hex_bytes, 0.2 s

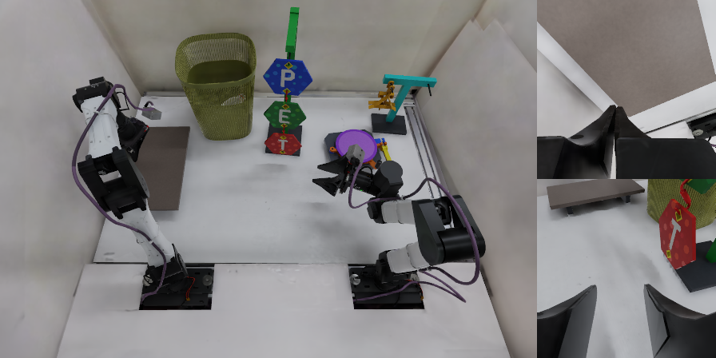R 155 786 473, -93 -2 37, 37 0 93, 49. L -407 778 527, 11 99 13, 87 -3 -50, 0. Camera 943, 0 87 50, 100 0 0

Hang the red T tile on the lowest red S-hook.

7F87FF8057F78027F9747800800800800800800FFF
